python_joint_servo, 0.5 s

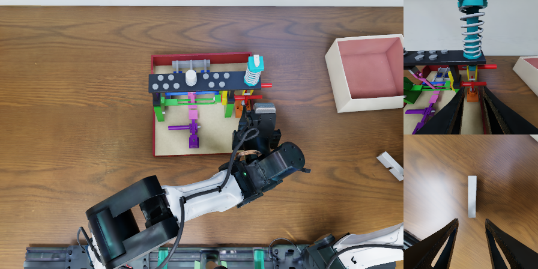R joints -59 109 75 -59 -15 -98, 205 -515 65, 20 17 -97, 63 -78 0, 46. L joints -65 110 64 13 -63 -29, 333 -93 170, 97 4 -24, 4 -100 -1, 31. Camera 24 27 900, 32 0 -95, 0 -100 0
right.servo_j([-1.031, 1.904, 1.315, -1.026, -0.264, -1.704])
right.gripper.move(0.046)
left.servo_j([-1.140, 1.916, 1.124, 0.232, -1.096, -0.509])
left.gripper.move(0.031)

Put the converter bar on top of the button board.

right.servo_j([-1.020, 1.929, 1.249, -0.929, -0.265, -1.688])
